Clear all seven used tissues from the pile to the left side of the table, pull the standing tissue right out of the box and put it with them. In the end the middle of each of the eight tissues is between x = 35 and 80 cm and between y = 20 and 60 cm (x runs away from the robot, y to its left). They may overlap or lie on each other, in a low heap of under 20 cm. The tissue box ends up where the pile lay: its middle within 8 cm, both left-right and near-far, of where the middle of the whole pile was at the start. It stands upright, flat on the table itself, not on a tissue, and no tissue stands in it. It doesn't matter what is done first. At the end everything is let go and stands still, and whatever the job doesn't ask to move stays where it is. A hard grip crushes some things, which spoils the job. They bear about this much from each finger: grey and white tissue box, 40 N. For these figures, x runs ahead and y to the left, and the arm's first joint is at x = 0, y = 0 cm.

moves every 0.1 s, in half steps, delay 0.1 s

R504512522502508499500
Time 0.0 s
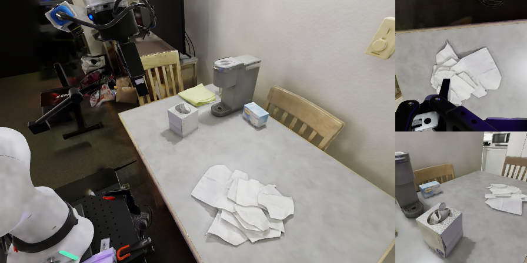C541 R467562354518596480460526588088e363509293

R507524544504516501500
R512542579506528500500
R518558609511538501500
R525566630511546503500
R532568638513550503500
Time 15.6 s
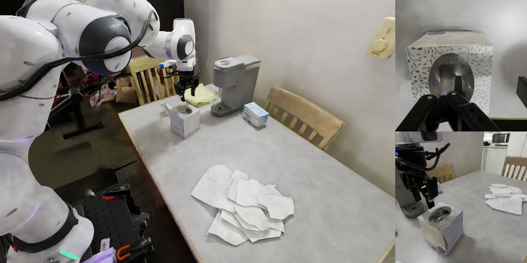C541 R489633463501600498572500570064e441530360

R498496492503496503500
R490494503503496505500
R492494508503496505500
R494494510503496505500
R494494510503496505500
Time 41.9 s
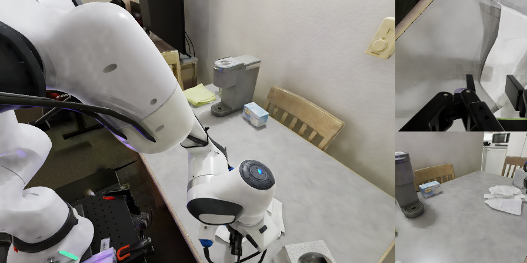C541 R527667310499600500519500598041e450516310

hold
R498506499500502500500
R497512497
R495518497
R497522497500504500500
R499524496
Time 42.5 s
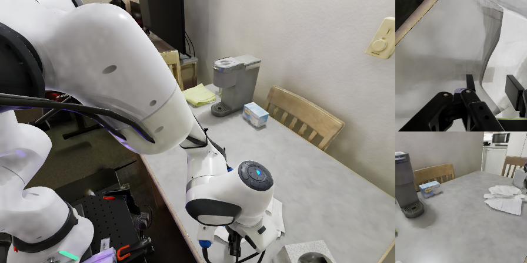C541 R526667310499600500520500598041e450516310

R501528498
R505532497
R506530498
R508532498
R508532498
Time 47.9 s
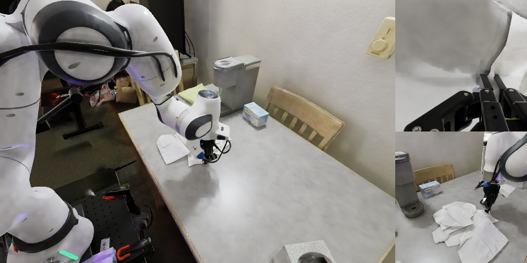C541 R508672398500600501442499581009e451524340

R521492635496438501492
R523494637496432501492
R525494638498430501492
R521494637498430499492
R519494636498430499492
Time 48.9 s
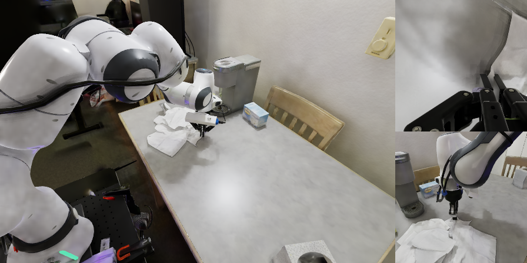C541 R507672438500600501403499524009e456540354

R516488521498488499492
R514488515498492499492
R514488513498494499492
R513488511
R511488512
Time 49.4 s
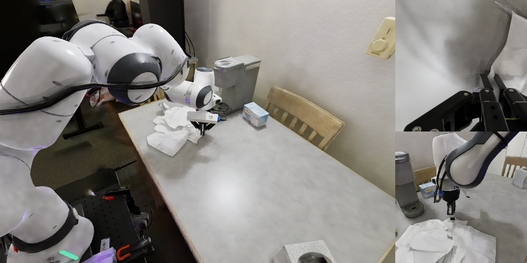C541 R507672440500600500402500519009e456542355

R511488510
R506490507
R502492501
R500494500
R499498498
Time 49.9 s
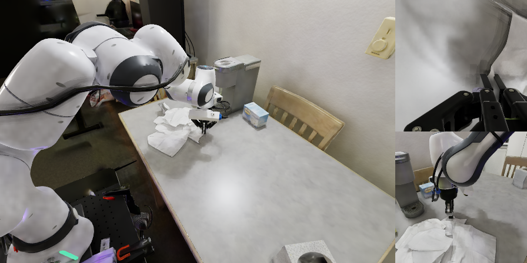C541 R509671442500600499402500518009e456543356

R497498497
hold
hold
hold
hold
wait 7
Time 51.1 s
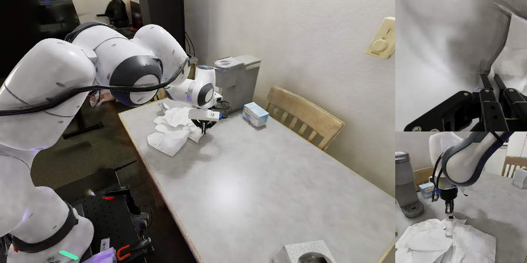C541 R508671442500600499402500518009e456543356

hold
hold
R502496499500500500526
R502498499500500500526
R502500499500500500524
R500500500500500500515
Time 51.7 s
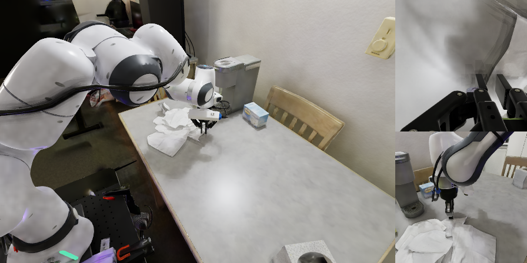C541 R508671442500600499402500517023e456543356

R500502500501500502507
R500500500
hold
hold
hold
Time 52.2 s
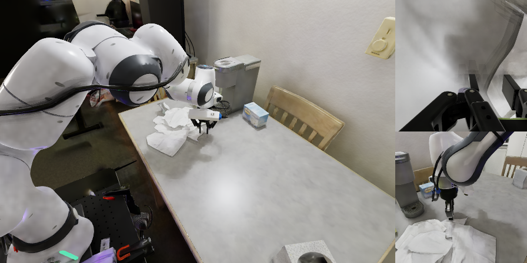C541 R509671442500600499402500518034e456543356

hold
hold
hold
R498476501
R498452501
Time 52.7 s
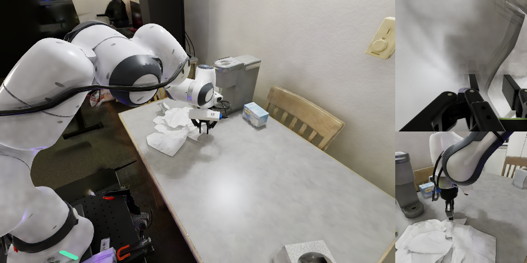C541 R509670442500600499402500517034e456542355

R508426482500506500500
R516408459500510500500
R530418418500522500500
R540434382500530500500
R546450360498538501500
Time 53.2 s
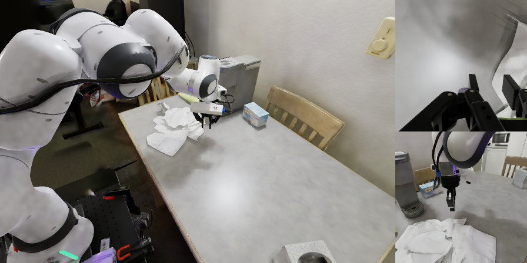C541 R514657435500600500403500525034e455534349

R550460349498542501500
R550462351499544498500
R548462357501544498500
R549460361503544495500
R550460365503544495500
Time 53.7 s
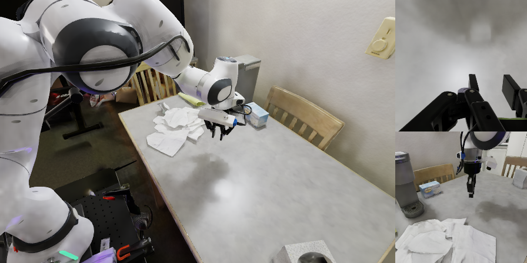C541 R524651409497600498411498545034e453525338

R552460365502546493500
R552460367502546493500
R555460368502546493500
R555460370503546495500
R557460370503544495500
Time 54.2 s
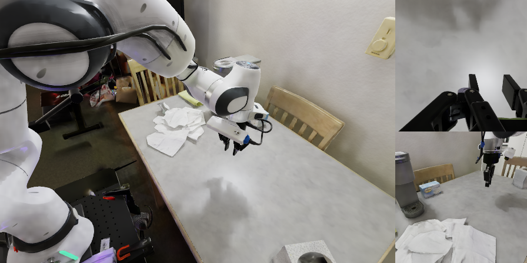C541 R534644381498600498425499566034e449518328

R557460370501544496500
R557460370501546496500
R555460370499546498500
R554462372499550498500
R557466376500554500500
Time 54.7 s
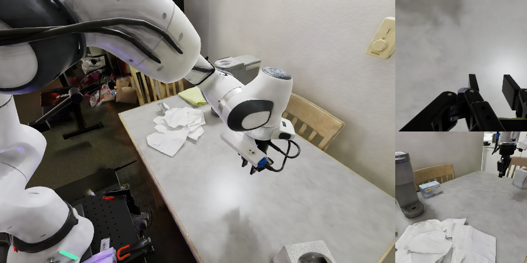C541 R545638354499600499445500584034e447515320

R563470376502546499505
R567474375502538499505
R570480372499532498511
R574488371500530500508
R578498370502528499513
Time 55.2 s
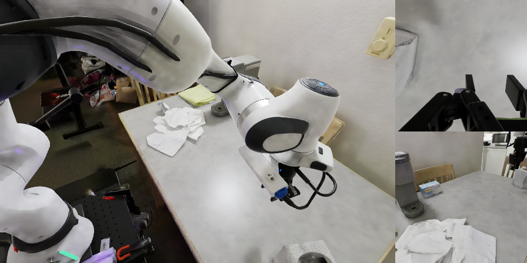C541 R554632328499600499467501595044e448515314

R582506369502528499508
R582512378502526499512
R580514384502524499507
R569512414502520499507
R560510437500514500500
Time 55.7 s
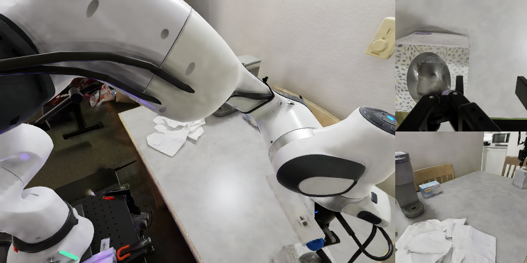C541 R564631303499600499484500599062e454519307

R546508470500508500500
R535506491
R527506501
R521506503
R519504503
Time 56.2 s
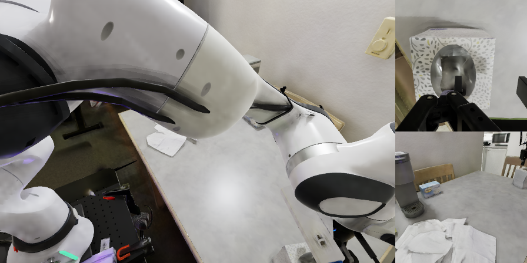C541 R568632296499600500488500599064e457523305

R519504503
R517504502
R513504501
R506504498
hold
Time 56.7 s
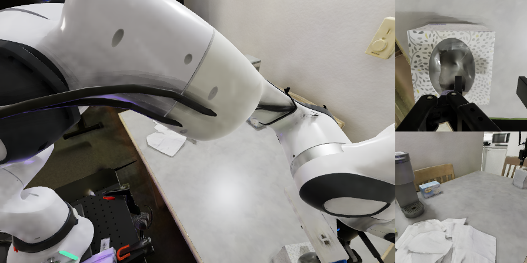C541 R570633297499600500488500599064e459524305

hold
hold
hold
hold
hold
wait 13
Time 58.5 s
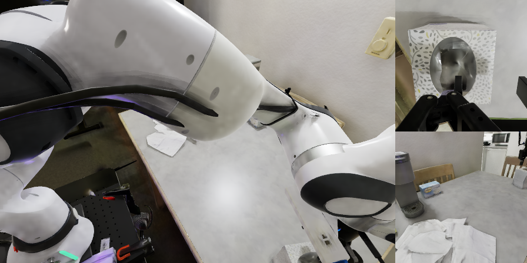C541 R571633297499600500489500599064e459524306

hold
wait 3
R504508499
R504516499
R504524499
R506530500
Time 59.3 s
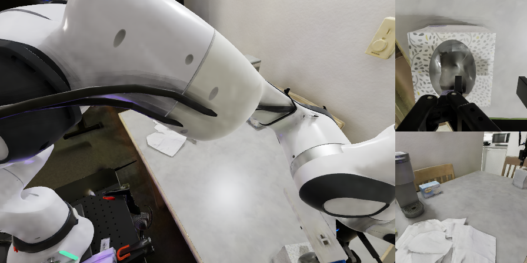C541 R569633297498600500489500599064e459524306

R510534499
R514536498
R516538498
R518540497
R518540497
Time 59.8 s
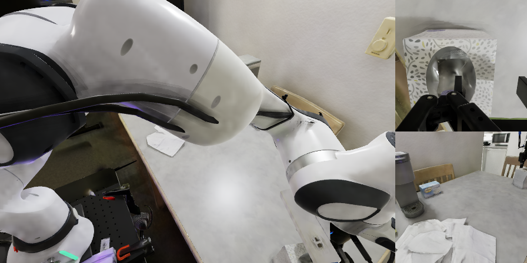C541 R568637297498600500489500599064e460525306

R518540497
R518540497
R518540497
R518538497
R518536497
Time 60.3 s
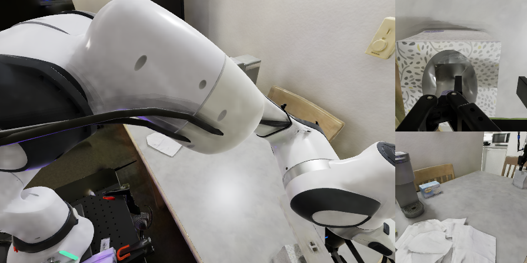C541 R568642297498600500489500599064e461527305

R518534497
R518532497
R518528497
R518528497
R516522498499498496460
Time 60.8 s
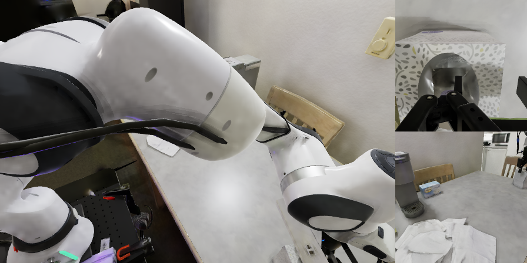C541 R569646297498600500489500599064e463528305

R516518498499498496460
R516516498499498496460
R518514497499498496460
R518514497499498496460
R514512498499498496467
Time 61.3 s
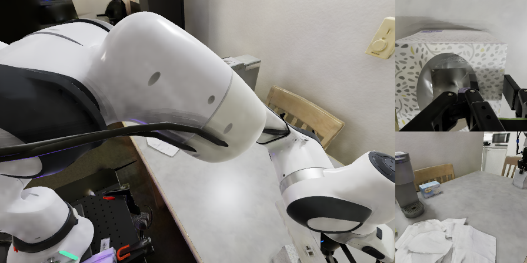C541 R569647297498600500489500599030e463529305

R512510499499498498474
R512510497499498498474
R510510497499498498474
R510510497
R508510498
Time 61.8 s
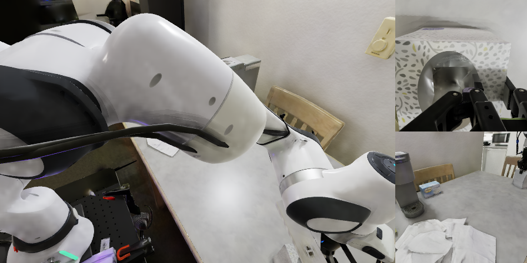C541 R570647297499600500489500599026e463529305

R508510498
R506510498
R506510498
R506510498
R506510498
R506510498
R505510497
R505510497
R505510497
R505510497
R504482501
R503456505
R488430534
R473406563
R446416601
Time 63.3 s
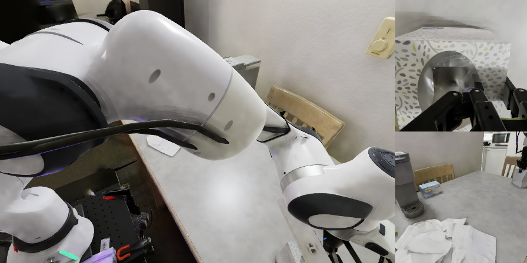C541 R572643300501600500488501599026e462527307

R424436629
R407460642500502506490
R400476642500504506490
R401482635
R407482629
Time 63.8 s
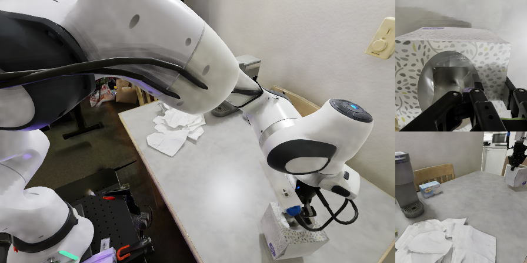C541 R562638327499600501487499599026e455520315

R411480626
R412480624
R421488609
R429496595
R445520560
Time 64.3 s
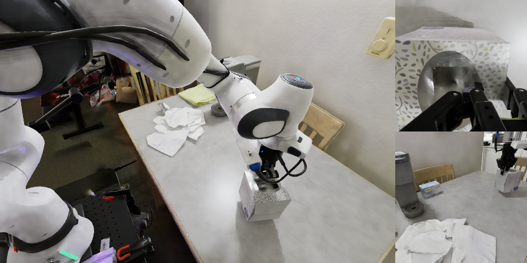C541 R550638352499600501488498599026e450517321

R460542531
R475542507
R484536496
R492524492
R494512493
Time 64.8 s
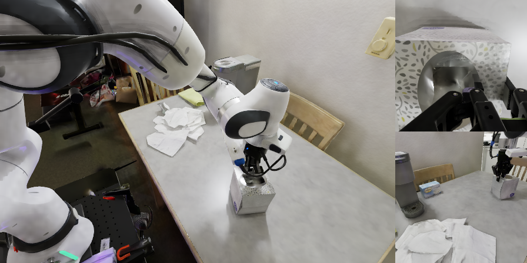C541 R545646359499600501488499599026e450518324

R494506493
R494510493
R494510493496500501535
R494510493496500501535
R494510493498500501535
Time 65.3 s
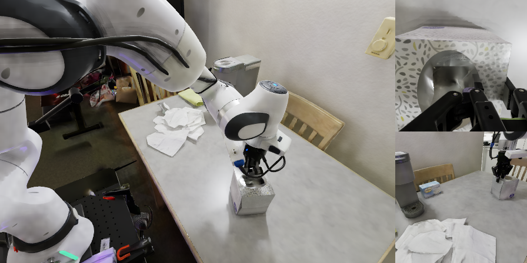C541 R545647359499600501488499599030e451518324

R494506493498502501526
R496498493498502499518
R496494493498502499509
R497492495
R495492495
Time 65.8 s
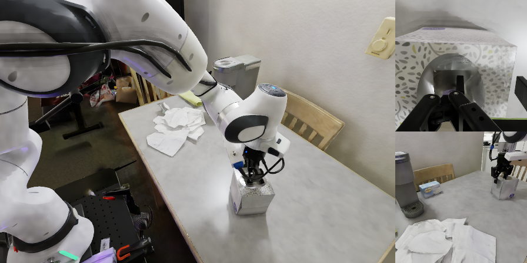C541 R545649358499600500488500599061e452519325

R493494498
R493494498
R495494497
R496496499
hold
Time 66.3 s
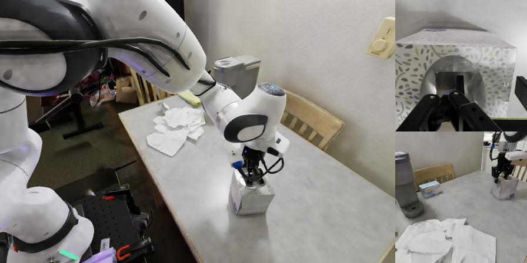C541 R544649358499600500489500599061e451518324

hold
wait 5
R502480499
R502458499
R502422499
R498392501
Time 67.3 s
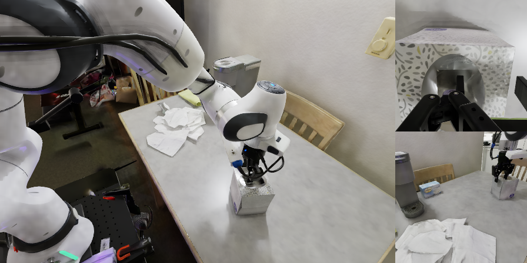C541 R544646358501600500489500599061e449517324

R494368500
R492356500
R492396502
R490440503502500506500
R491480504502500508500
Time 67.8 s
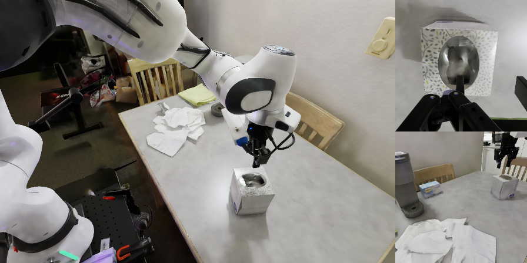C541 R545624357503600499489502599061e441511322

R493502506502500508500
R496506507502500508500
R496506507504500507500
R498504509503500505500
R502500508
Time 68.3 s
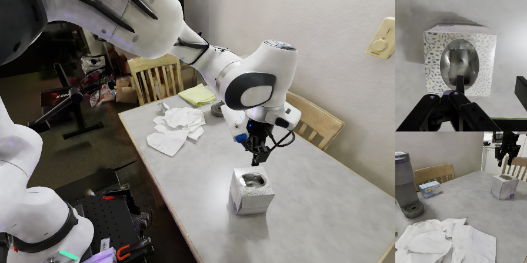C541 R544623357501600499489502599061e439510322

R506498507
R505498505
R503500503
R500500500
hold
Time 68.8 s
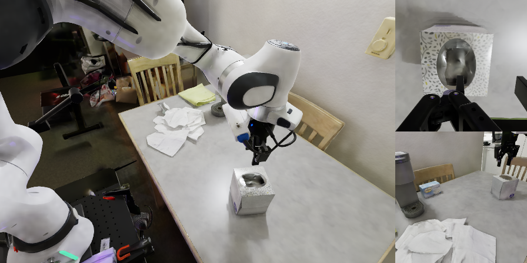C541 R544623358500600500489500599061e440510322

hold
hold
hold
hold
hold
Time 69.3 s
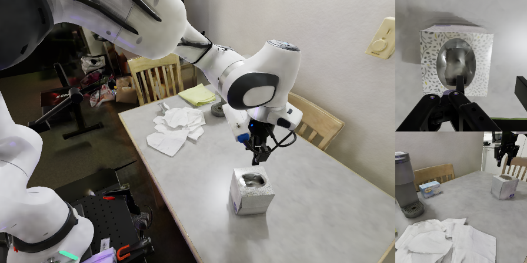C541 R544623358499600500489500599061e440510322

hold
hold
hold
hold
hold
